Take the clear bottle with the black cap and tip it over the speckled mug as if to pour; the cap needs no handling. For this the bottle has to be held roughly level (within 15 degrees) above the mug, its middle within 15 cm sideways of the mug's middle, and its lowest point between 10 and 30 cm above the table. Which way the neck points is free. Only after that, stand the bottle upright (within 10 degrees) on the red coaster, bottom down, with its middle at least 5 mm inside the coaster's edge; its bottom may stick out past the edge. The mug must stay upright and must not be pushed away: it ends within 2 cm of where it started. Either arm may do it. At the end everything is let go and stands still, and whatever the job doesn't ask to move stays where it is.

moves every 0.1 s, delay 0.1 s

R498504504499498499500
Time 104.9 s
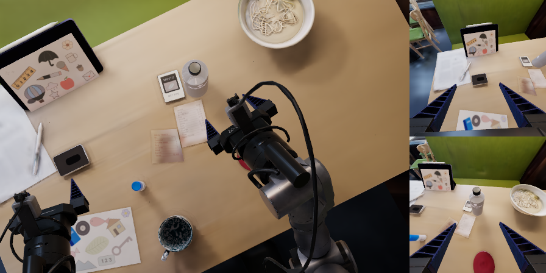C584 R506740292455560566582500557104e561733204 L406742247476559577595500530104e443735145

R497507508499496499500
R497509514498493498500e523492525
R496511517497491497500e528488534
R496509518497491496500
R495508517497491496500
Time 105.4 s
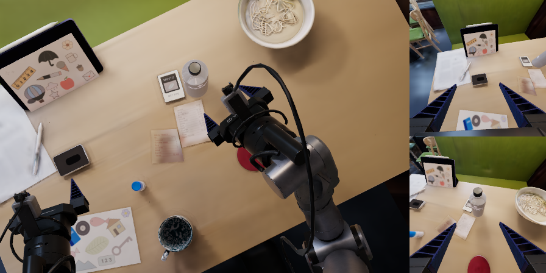C584 R504744298448565556574500568104e567730213 L406742247476559577595500530104e443735145

R496506517497491496500
R496506515497492497500
R498503509498496499500
R498503507498496499500
R497504508498494498500e503492514
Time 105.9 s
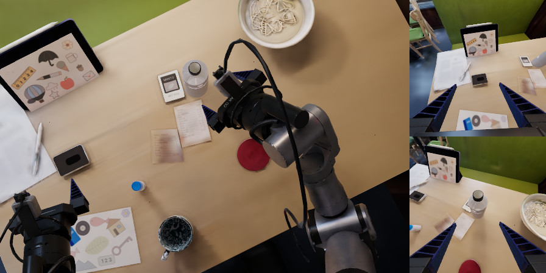C584 R501747304445569547564500577104e568725224 L406742247476559577595500530104e443735145

R498503508499496498500
R497503505499497499500
R496503503499497499500
R498503505499498499500
R497503504499497499500
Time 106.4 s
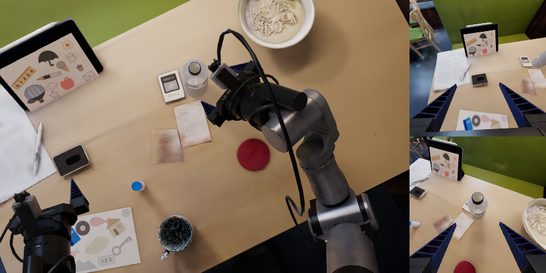C584 R500748307444571542560500580104e568723229 L406742247476559577595500530104e443735145

R497503504499497499500
R498502503
hold
hold
hold
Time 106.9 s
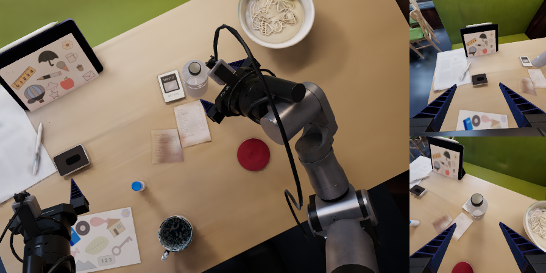C584 R500749309443572540558500582104e567722231 L406742247476559577595500530104e443735145

hold
R491511506
R482522511
R486518507
R489516507
R488517510
R487518507
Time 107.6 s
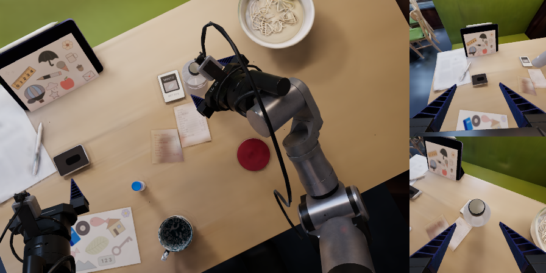C584 R493757313443572540557500582104e562722232 L406742247476559577595500530104e443735145

R490514506
R493509504
R495508503500500500488
R495507503500500500488
R496507502500500500493
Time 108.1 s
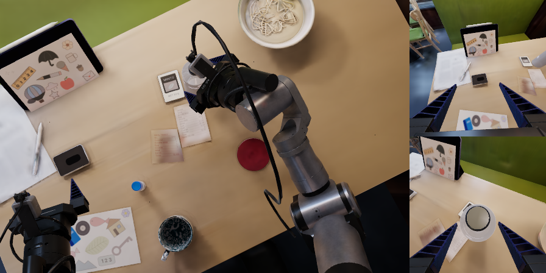C584 R489762316443572540557500582096e558721233 L406742247476559577595500530104e443735145

R496505503
R496505502
R496505502
R497505502
R498504502
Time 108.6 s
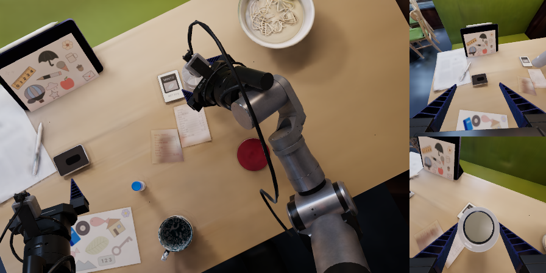C584 R486765317443572540557500582092e557721234 L406742247476559577595500530104e443735145

R498502501500500499460e502497504
R499501500500500499460e503497503
R500501500500500500468
R500501499499500500479
R500501499499500500479
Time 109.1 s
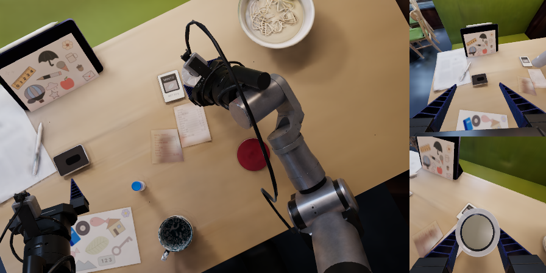C584 R486765318443572540557499582066e557720235 L406742247476559577595500530104e443735145

R500501499500500500479
hold
hold
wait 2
R500487497
R499474493
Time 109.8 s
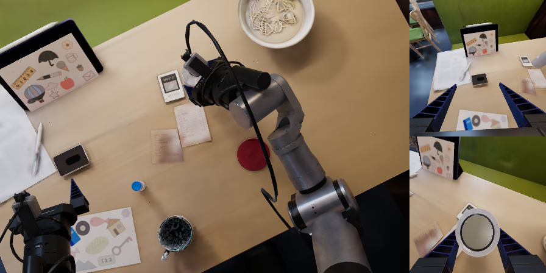C584 R486765317443572540557500582066e557720235 L406742247476559577595500530104e443735145

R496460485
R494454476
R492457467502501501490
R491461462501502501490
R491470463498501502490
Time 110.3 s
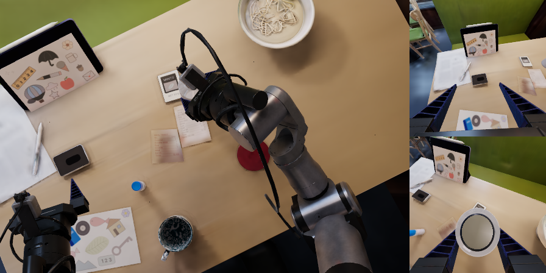C584 R485749303445573540559501581066e559721233 L406742247476559577595500530104e443735145

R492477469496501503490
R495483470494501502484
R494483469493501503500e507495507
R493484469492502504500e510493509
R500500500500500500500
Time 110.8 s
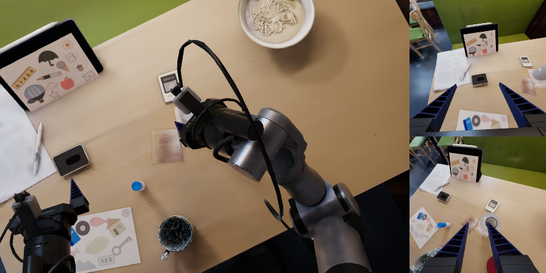C584 R481739285442575532561514578046e558722232 L406742247476559577595500530104e443735145

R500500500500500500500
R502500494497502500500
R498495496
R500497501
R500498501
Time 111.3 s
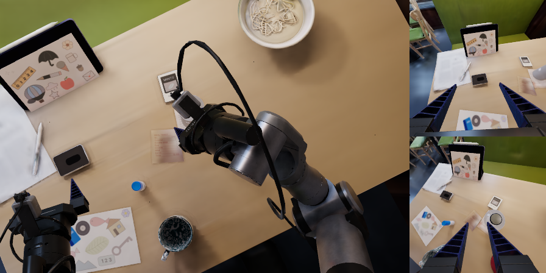C584 R481739283443576531562515577045e560721233 L406742247476559577595500530104e443735145

R505494500
R510491498501501500500
R517494498504503499540
R520498498506504499540e532496498
R521504499506504498540e536495497
R519509499506502497524
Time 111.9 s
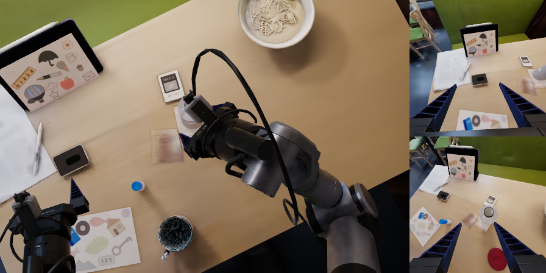C584 R488737283445574538565511575085e568721232 L406742247476559577595500530104e443735145

R515511500505503499512
R513511501504503499500
R508507500503501499500e514497495
R505506500503501499500e513496498
R504507500503501499500
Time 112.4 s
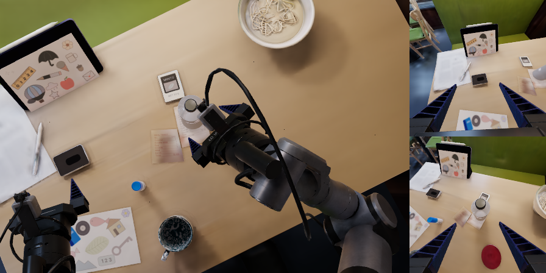C584 R495742283449573546569503572103e577721227 L406742247476559577595500530104e443735145

R504508500502501499500
R503505501
R502504501501501500500
R501505502
R500506501501500500500
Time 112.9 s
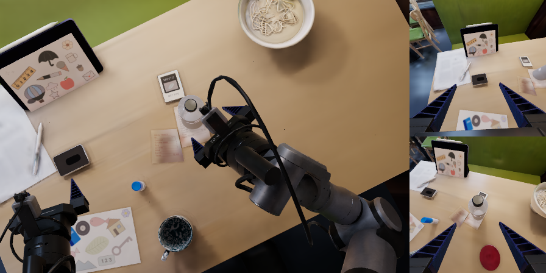C584 R496745283450572548570501571103e579722224 L406742247476559577595500530104e443735145

R501506501
R501505500501500499500
R501502501
hold
hold
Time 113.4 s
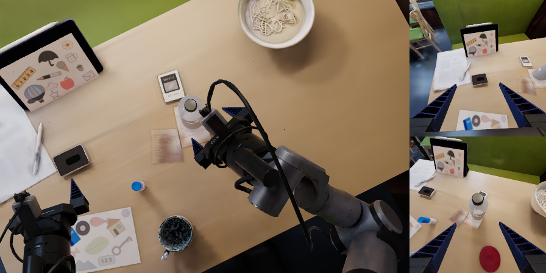C584 R496747283451572549570500571103e579723223 L406742247476559577595500530104e443735145

hold
R493510509
R485521516
R488518512
R489516511
R487517513
R488517511
